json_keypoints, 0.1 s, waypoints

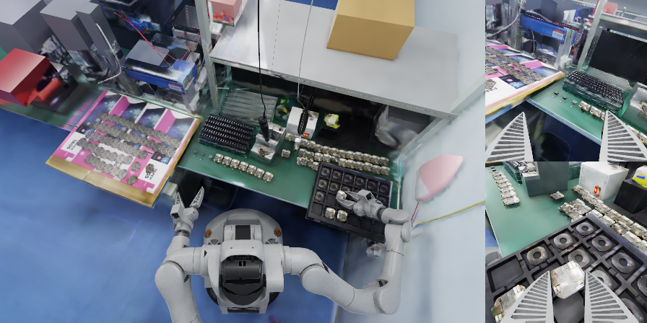R 366 -529 86, 58 38 -72, 59 -81 5, 52. L 359 260 177, 94 0 -35, 11 -95 29, 119. Camera -105 -6 1406, 46 0 -89, 0 -100 -1
{"right": {"points": [296.7, -575.0, 172.8, 344.9, -500.1, 84.6, 387.4, -558.5, 87.9]}, "left": {"points": [246.7, 260.1, 219.0, 366.4, 193.6, 197.4, 351.7, 325.8, 156.5]}}

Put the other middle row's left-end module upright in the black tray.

{"right": {"points": [267.5, -598.7, 165.4, 317.2, -526.6, 76.8, 356.5, -580.5, 80.1]}}
